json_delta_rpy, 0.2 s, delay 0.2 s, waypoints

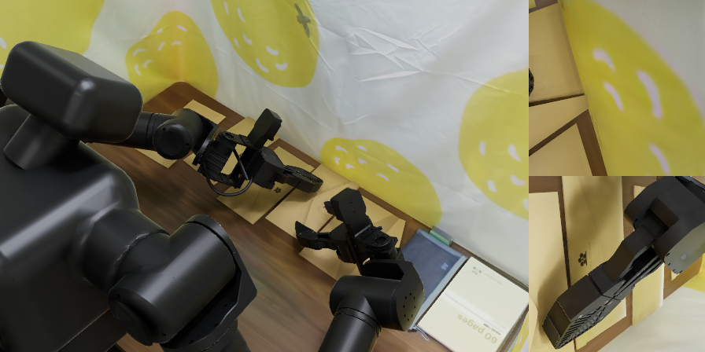R 443 -139 38, 28 81 -51, 96 -26 11, 71. L 530 -81 21, 63 -49 -60, -48 -85 19, 0. Camera -218 -544 1056, 51 41 -76, 63 -78 0

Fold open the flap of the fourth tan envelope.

{"right": {"position": {"x": 22.5, "y": 10.3, "z": 7.1}, "rotation": {"roll": -1.2, "pitch": -3.2, "yaw": -15.0}, "grip": 0.65}, "left": {"position": {"x": -3.7, "y": 1.7, "z": -7.0}, "rotation": {"roll": 0.7, "pitch": 0.9, "yaw": -0.3}}}
